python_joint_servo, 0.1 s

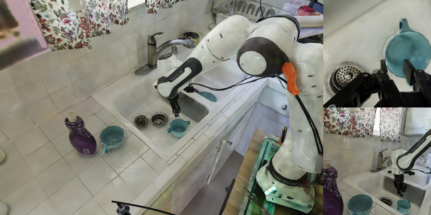R joints 0 29 -11 -116 3 134 -59, 534 -106 -81, -20 -1 -98, -73 67 14, 31. Camera 206 568 761, 36 -58 -73, -85 -52 0
arm.servo_j([0.000, 0.500, -0.186, -2.028, 0.055, 2.331, -1.034])
arm.gripper.move(0.031)

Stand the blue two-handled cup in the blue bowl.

arm.servo_j([0.008, 0.524, -0.188, -2.008, 0.044, 2.347, -1.024])
arm.gripper.move(0.030)
